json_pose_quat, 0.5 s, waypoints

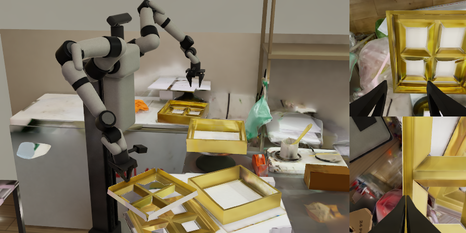R 247 -441 116, 9 20 -98, 89 -45 -1, 1. L 213 481 244, 0 0 -100, -100 -9 0, 49. Camera 904 -1637 865, -34 88 -34, 93 36 0
{"right": {"position": [0.247, -0.441, 0.116], "rotation": [0.065, -0.845, -0.522, -0.091], "gripper": 0.001}, "left": {"position": [0.213, 0.481, 0.244], "rotation": [0.003, -0.739, 0.674, 0.000], "gripper": 0.049}}

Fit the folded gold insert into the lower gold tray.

{"right": {"position": [0.297, -0.408, 0.156], "rotation": [0.055, -0.862, -0.496, -0.089], "gripper": 0.000}, "left": {"position": [0.213, 0.479, 0.243], "rotation": [0.000, -0.739, 0.674, 0.000], "gripper": 0.050}}
